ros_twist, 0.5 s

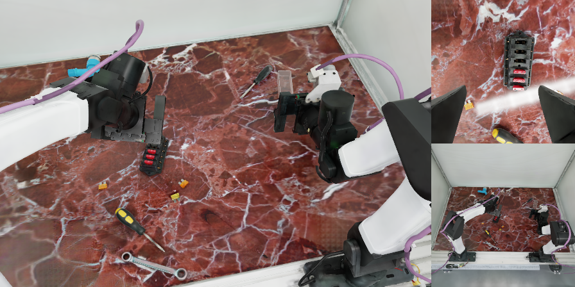R 376 -295 76, 96 0 -29, 2 100 7, 90. L 354 86 101, 52 -14 -84, -29 -96 -2, 90. Camera -118 -3 724, 55 -11 -83, -19 -98 0

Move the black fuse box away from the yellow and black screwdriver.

right_twist: {linear: {x: 0.000, y: 0.000, z: 0.000}, angular: {x: 0.00, y: 0.00, z: 0.00}}
right_gripper: {position: 0.090}
left_twist: {linear: {x: 0.012, y: -0.031, z: 0.001}, angular: {x: 0.01, y: 0.03, z: -0.04}}
left_gripper: {position: 0.090}
